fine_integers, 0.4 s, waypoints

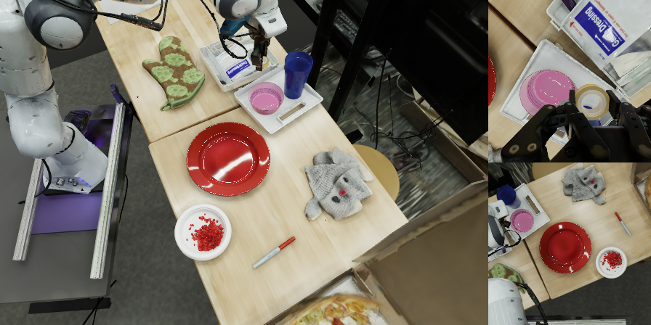R 609 231 121, 3 -3 -100, 37 93 -2, 46. Camera 504 -529 915, 3 45 -89, 100 -7 -1
60905,23135,12107,5924,30540,-335,4600

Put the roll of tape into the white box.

61912,30972,10946,4774,31017,-33,622
